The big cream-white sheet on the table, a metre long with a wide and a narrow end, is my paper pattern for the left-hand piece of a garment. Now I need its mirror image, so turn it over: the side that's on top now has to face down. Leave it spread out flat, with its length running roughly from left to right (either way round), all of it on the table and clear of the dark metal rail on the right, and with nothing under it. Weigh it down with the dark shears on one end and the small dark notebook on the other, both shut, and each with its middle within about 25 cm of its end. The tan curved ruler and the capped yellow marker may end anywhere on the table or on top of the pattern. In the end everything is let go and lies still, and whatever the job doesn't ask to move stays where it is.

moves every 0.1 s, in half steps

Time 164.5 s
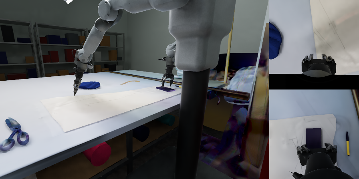C515 R565576546493599511582499557088e645445553 L390574492471596499523506403045e467448449

R478510491
R490514496
R498516499
R500518500
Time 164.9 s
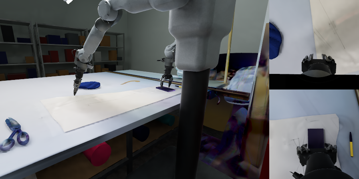C515 R563579545493599511582499557088e642446554 L390574492471596499523506403045e467448449

R501512498500500500460
R501506498500500500460
R498502499500500500460
R498500499500500500460
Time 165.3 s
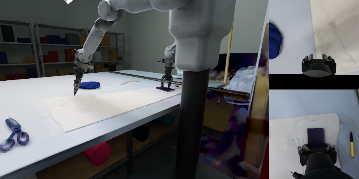C515 R563580545493599511582499557080e642447554 L390574492471596499523506403045e467448449

R498500499500500500460
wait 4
R500484500500498500490
R500466500500496500490
R496442526500490500490
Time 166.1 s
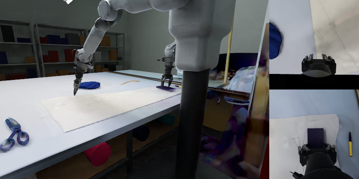C515 R563576544494599510580499560080e643445553 L390574492471596499523506403045e467448449

R491428553502486501490
R484444600503488503490
R483470626503488503490
R485488644504490501490
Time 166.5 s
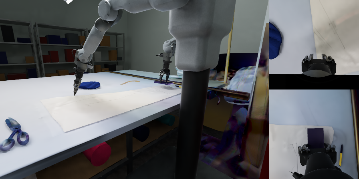C515 R561568558492599509574500568080e647441552 L390574492471596499523506403045e467448449

R485494641503490503490
R483496640502488501490
R486496640503488500490e433458516
R485496638503488500490e393426518
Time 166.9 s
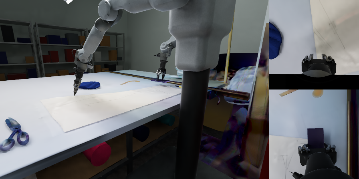C515 R557569586489599507567503575080e637437554 L390574492471596499523506403045e467448449

R489490645505486497490
R487490648508486497490
R488502638505486497490e377494504
R494528604504488495490e390522501
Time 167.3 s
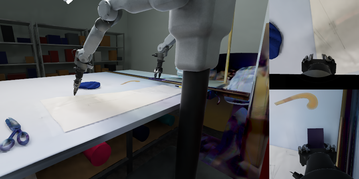C515 R554569611488599507559502581080e616431556 L390574492471596499523506403045e467448449

R498546581505492494490
R498552536
R504548517
R503534503e466516497
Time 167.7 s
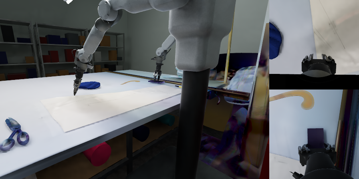C515 R554578618489599508557500582080e605439556 L390574492471596499523506403045e467448449

R500524503e466504494
R503510503503498497514
R500500503503498500510
R500498500500500500509
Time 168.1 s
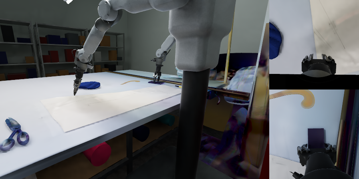C515 R554580618489599508556499583087e601439555 L390574492471596499523506403045e467448449

Re489496498
R503500503e489496498
hold
hold
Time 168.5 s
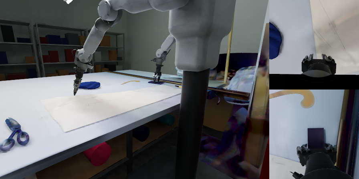C515 R554581618490599508557499582088e600439555 L390574492471596499523506403045e467448449

hold
hold
hold
hold
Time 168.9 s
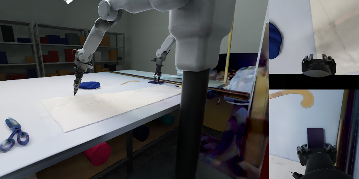C515 R554580618490599508557499582088e600439555 L390574492471596499523506403045e467448449

hold
hold
R500490500500492503500
R500480500500486503500
R504464501500474506500
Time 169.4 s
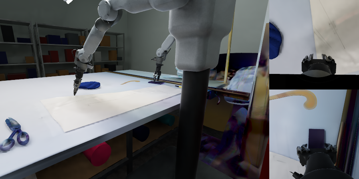C515 R553578618487599507550500587088e601436555 L390574492471596499523506403045e467448449

R504454498501466508500
R508454485499458510460e511452496
R507462471501454511460e514454496
R511480451501452508465
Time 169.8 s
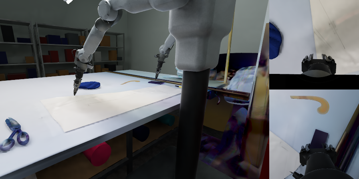C515 R553569613477597502520502598055e604428554 L390574492471596499523506403045e467448449

R503490430499450510484
R504500423499452510494
R503504420498452511500
R503506415498452511500
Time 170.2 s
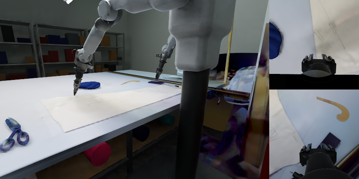C515 R552569597470595493483502598045e607423554 L390574492471596499523506403045e467448449

R504508410499452510500
R502512416499450510500e521500503
R501516426498450511500e519512506
R499520446498460511500
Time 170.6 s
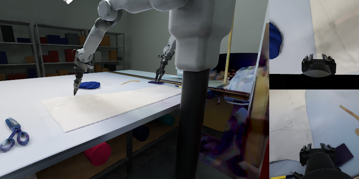C515 R552570582467592482449499586045e610423554 L390574492471596499523506403045e467448449

R504526459499466507500
R504532474497482503500
R502536486
R499524492
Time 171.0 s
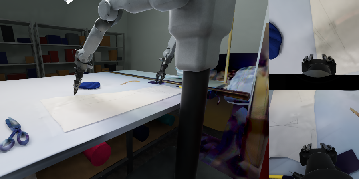C515 R553575577467591477440498580045e608427555 L390574492471596499523506403045e467448449

R500510494
hold
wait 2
R497504500 L499502502
R496510502503500500500 L499510502
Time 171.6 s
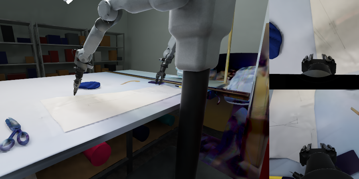C515 R553577577467591477440498580045e608428555 L390574493471596499523506403045e467448449

R496512502 L502512501
R498512499 L504514498
R501512498 L501510498
R500510500 L500510500
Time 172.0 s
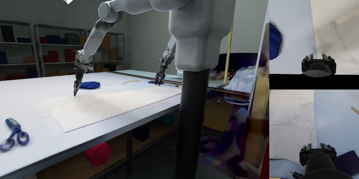C515 R552579577467592478440498580045e607430555 L390576493471596499523506403045e467450450

R500510500 L501510498
R500510500 L501510498
R500508500 L501510498
R501506498 L503512497
